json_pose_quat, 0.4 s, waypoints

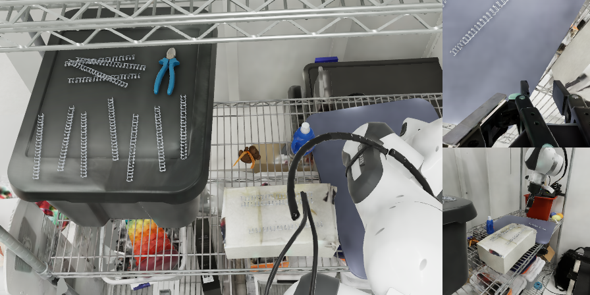R 671 -287 172, 24 16 -96, -51 86 2, 32. Camera 149 -4 1150, 54 7 -84, 4 -100 -6
{"arm": {"position": [0.671, -0.287, 0.172], "rotation": [0.137, -0.261, 0.955, 0.047], "gripper": 0.032}}

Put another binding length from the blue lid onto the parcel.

{"arm": {"position": [0.694, -0.366, 0.072], "rotation": [0.145, 0.076, 0.986, -0.010]}}
